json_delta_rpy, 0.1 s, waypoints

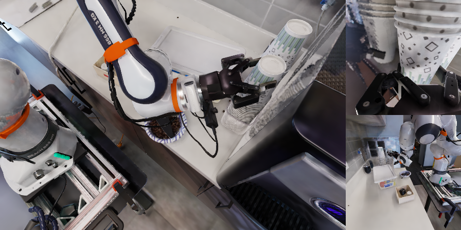R 501 -369 281, 72 -63 29, 66 75 0, 70. Camera 128 -406 636, 33 32 -89, 68 -73 -1

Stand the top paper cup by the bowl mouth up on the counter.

{"arm": {"position": {"x": 1.3, "y": -6.0, "z": -15.1}, "rotation": {"roll": 1.3, "pitch": -2.1, "yaw": -0.4}, "grip": 0.77}}
